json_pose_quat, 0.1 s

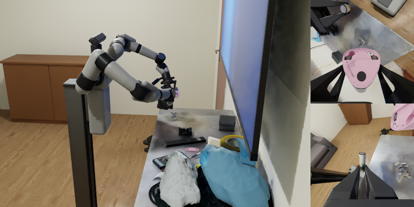R 308 218 92, -51 66 -55, 86 42 -30, 13. L 377 353 144, 31 -43 -84, -42 74 -53, 76. Camera 467 -1758 836, -9 94 -34, 100 9 0
{"right": {"position": [0.308, 0.218, 0.092], "rotation": [0.458, -0.524, -0.706, -0.130], "gripper": 0.013}, "left": {"position": [0.377, 0.353, 0.144], "rotation": [0.098, -0.252, 0.927, -0.261], "gripper": 0.076}}

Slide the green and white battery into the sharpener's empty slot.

{"right": {"position": [0.302, 0.223, 0.101], "rotation": [0.529, -0.573, -0.617, -0.107], "gripper": 0.000}, "left": {"position": [0.376, 0.353, 0.144], "gripper": 0.036}}
